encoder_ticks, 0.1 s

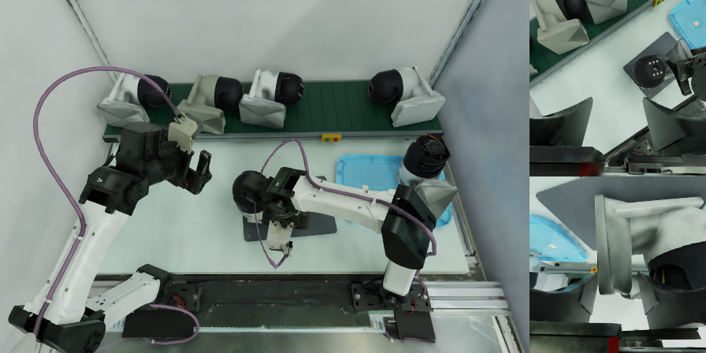R joints 61 102 82 -67 20 -111, 243 -40 128, 33 -12 -94, 15 99 -8, 66. L joints -20 58 71 -51 10 11, 249 195 282, 68 -42 -60, -55 -83 -4, 85. Camera -175 8 951, 51 2 -86, 1 -100 -2
2745,3211,2978,1288,2275,788,66,1823,2703,2851,1466,2157,2168,85

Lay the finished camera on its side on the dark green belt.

2740,3211,2947,1310,2274,782,66,1823,2703,2851,1466,2157,2168,86
